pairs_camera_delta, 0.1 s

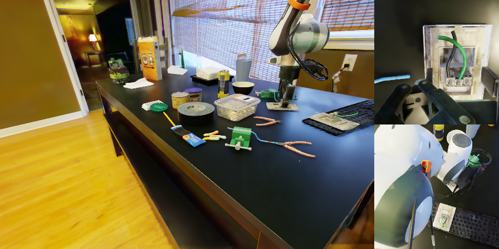R 434 -96 820, 5 90 44, -22 44 -87, 66. Camera 327, -5 -89 -45

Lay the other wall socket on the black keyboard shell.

position x=+0 y=+0 z=+0 grip=-3
